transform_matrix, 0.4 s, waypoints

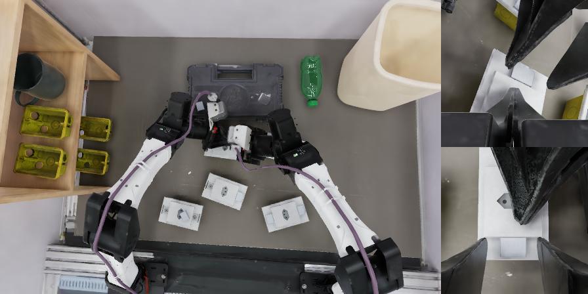R 405 -9 79, 8 80 -59, 100 -9 1, 50. L 422 22 69, -2 -93 -36, -84 -18 52, 0. Camera 314 -1 861, 11 6 -99, 4 -100 -6
right matrix: 0.047 0.996 0.077 0.405 0.591 -0.090 0.802 -0.009 0.806 0.008 -0.592 0.079; gripper: 0.050
left matrix: 0.548 -0.836 -0.023 0.422 -0.310 -0.177 -0.934 0.022 0.777 0.519 -0.356 0.069; gripper: 0.000

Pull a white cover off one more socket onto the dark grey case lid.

right matrix: 0.065 0.995 0.075 0.405 0.603 -0.100 0.791 -0.011 0.795 -0.006 -0.607 0.060
left matrix: 0.603 -0.797 -0.030 0.411 -0.349 -0.230 -0.909 0.029 0.717 0.559 -0.417 0.042
